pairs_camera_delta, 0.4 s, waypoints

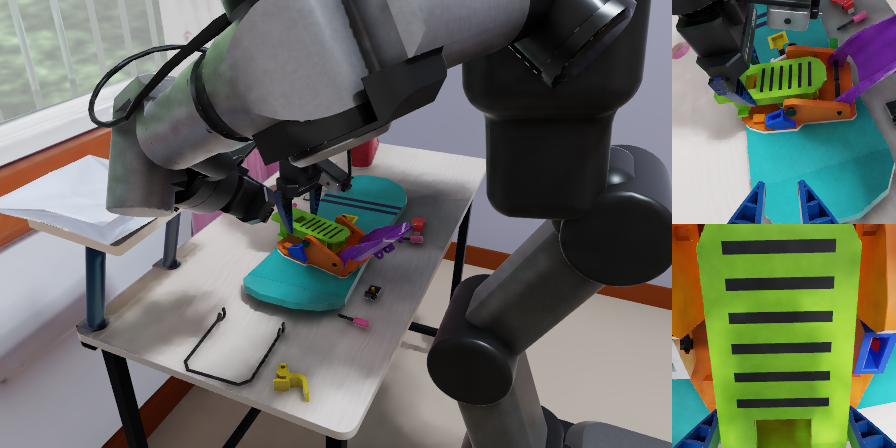R -68 -7 1088, 0 87 50, -61 39 -69, 64. L -112 -28 825, 31 13 94, 81 49 -33, 17. Camera 601, 0 -87 -50

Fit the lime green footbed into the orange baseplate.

R: position x=+1 y=+8 z=+5 rotation rx=+0.1 ry=-0.1 rz=-0.1 grip=-41 | L: position x=+0 y=+0 z=+0 rotation rx=-0.1 ry=+0.0 rz=+0.0 grip=-1
